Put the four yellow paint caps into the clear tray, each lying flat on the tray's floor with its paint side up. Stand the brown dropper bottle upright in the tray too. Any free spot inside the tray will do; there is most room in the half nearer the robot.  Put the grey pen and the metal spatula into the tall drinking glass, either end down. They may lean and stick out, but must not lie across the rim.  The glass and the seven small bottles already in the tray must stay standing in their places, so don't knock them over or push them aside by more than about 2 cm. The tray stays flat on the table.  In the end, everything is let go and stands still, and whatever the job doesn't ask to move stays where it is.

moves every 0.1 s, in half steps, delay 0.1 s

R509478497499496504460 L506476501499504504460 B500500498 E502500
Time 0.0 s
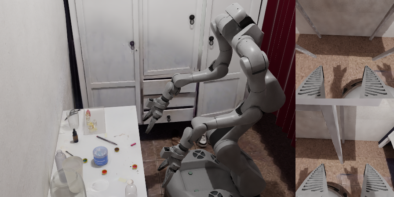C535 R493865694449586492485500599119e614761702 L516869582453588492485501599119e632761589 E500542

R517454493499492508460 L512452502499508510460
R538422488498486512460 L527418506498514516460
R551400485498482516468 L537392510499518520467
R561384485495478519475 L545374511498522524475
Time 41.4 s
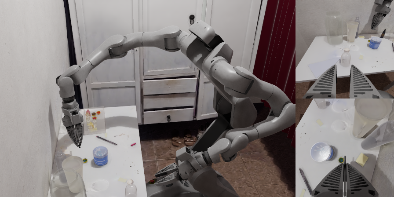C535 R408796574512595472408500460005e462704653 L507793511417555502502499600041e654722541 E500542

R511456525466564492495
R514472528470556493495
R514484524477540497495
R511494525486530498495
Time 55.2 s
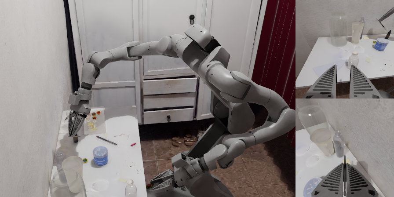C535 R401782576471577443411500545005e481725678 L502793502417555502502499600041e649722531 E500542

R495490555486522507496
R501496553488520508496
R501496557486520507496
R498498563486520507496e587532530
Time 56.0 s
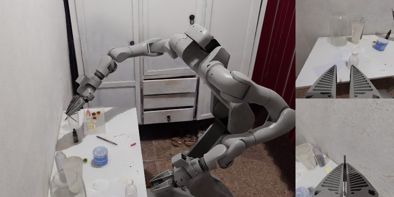C535 R392768604438554443431499573004e513730696 L502793502417555502502499600041e649722531 E500542

R468500632486526511496
R465496633488526512496
R465508622489524515496
R467522610488522517496e552540471
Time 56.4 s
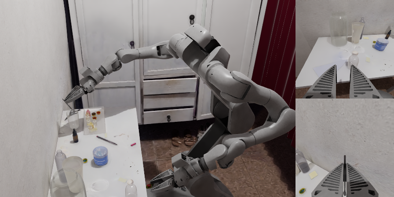C535 R384766630424542450445500584004e529735696 L502793502417555502502499600041e649722531 E500542

R482552564490512513496e541544461
R497570523491504511496
R504570506493502512496
R507568510493502512496
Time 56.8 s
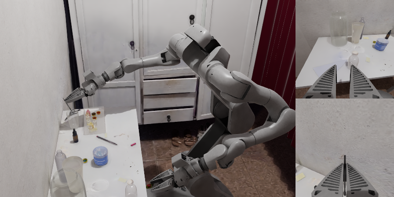C535 R381777641418532454451500587004e537742690 L502793502417555502502499600041e649722531 E500542

R509566509493500510496
R509562509493500510496
R508548506496500509496
R505536502497502507496
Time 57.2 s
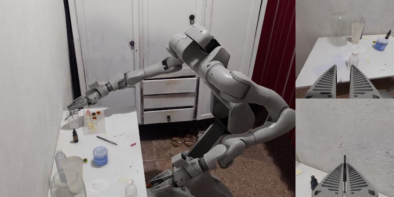C535 R384790643416525453451501587004e539748683 L502793502417555502502499600041e649722531 E500542

R504524500498500505496
R505520498
R503512499499500502518
R502506496499500502518e499508487
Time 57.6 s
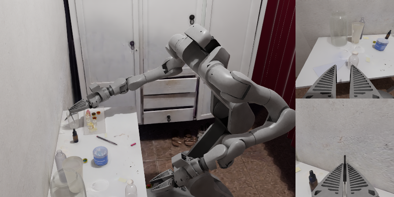C535 R384795644415522453452500588005e539751679 L502793502417555502502499600041e649722531 E500542

R502502495499498502515
hold
hold
hold
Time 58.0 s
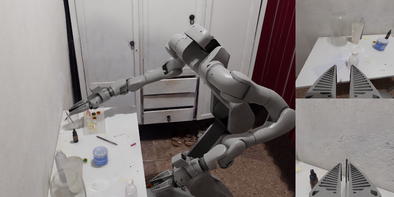C535 R385795643415521452451501587020e539751678 L502793502417555502502499600041e649722531 E500542

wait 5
R501478498
R502458496501498498500
R517454466504480491500
R531460435509464484500
